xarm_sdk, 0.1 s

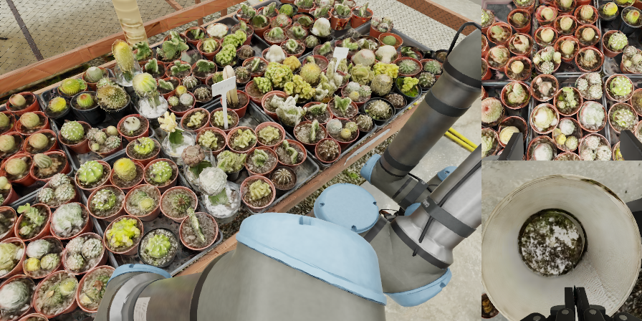R -91 -564 -152, 2 16 -99, 57 81 14, 6. L 375 336 449, 48 1 -88, 0 -100 -1, 88. Camera -74 52 789, 45 -33 -83, -59 -81 0
right.set_servo_cartesian([-90.8, -564.0, -151.7, 171.8, -4.4, 145.4])
right.set_gripper_position(59)
left.set_servo_cartesian([374.7, 335.6, 448.6, -179.6, -28.6, -0.1])
left.set_gripper_position(850)

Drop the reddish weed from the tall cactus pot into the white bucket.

right.set_servo_cartesian([-91.9, -555.5, -183.4, 170.9, -4.5, 147.7])
right.set_gripper_position(42)
